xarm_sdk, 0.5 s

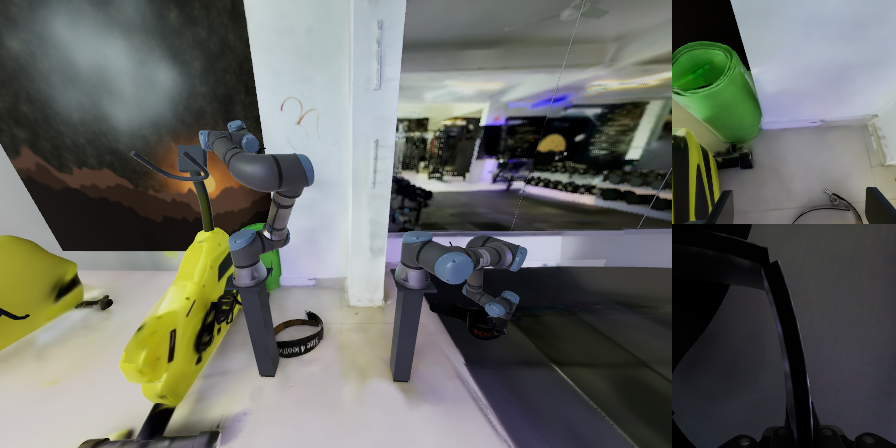R 184 -1015 116, 7 1 -100, -98 -17 -7, 9. L 373 431 1078, 50 -1 -87, -4 -100 -1, 88. Camera -751 -82 1202, 94 5 -34, 5 -100 -2
right.set_servo_cartesian([183.6, -1015.5, 115.7, -176.1, -0.3, -80.0])
right.set_gripper_position(90)
left.set_servo_cartesian([372.8, 430.8, 1077.6, -179.6, -29.8, -2.3])
left.set_gripper_position(850)

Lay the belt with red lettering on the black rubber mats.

right.set_servo_cartesian([94.0, -1055.9, 111.9, -176.0, -0.1, -100.3])
right.set_gripper_position(0)
